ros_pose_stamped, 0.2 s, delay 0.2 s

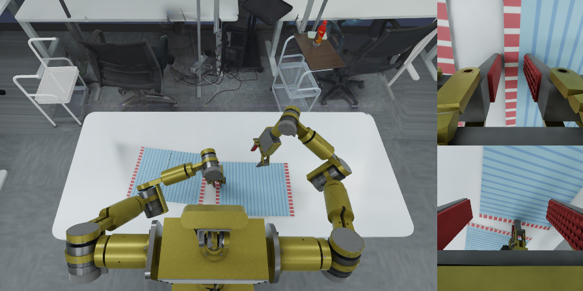R 462 -195 192, -8 27 -96, -97 -25 1, 82. L 388 -13 23, -1 -13 -99, 0 -99 13, 26. Camera -111 -1 1320, 49 -1 -87, 1 -100 2
right_pose: {position: {x: 0.4622, y: -0.1948, z: 0.1924}, orientation: {x: -0.782, y: 0.607, z: 0.114, w: 0.084}}
right_gripper: {position: 0.0815}
left_pose: {position: {x: 0.3877, y: -0.0133, z: 0.0232}, orientation: {x: 0.998, y: 0.000, z: -0.004, w: 0.063}}
left_gripper: {position: 0.0261}

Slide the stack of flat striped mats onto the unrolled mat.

right_pose: {position: {x: 0.4623, y: -0.1947, z: 0.1922}, orientation: {x: -0.782, y: 0.607, z: 0.114, w: 0.084}}
right_gripper: {position: 0.0828}
left_pose: {position: {x: 0.3881, y: -0.0127, z: 0.0189}, orientation: {x: 0.998, y: -0.002, z: -0.004, w: 0.062}}
left_gripper: {position: 0.0272}
